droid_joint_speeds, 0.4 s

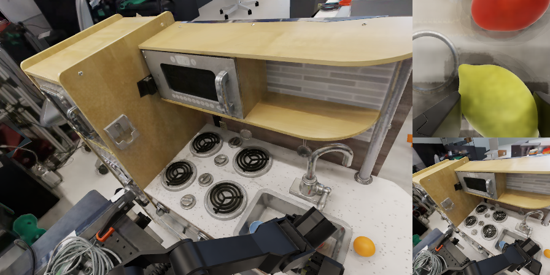R joints -23 179 134 -25 -5 -24, 542 -216 -38, 36 -6 -93, 1 -100 7, 37. Camera 324 -282 618, 46 59 -67, 62 -75 -23

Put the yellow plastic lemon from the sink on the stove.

[0.01, -0.45, -0.42, -0.03, 0.01, 0.01, 1.00]
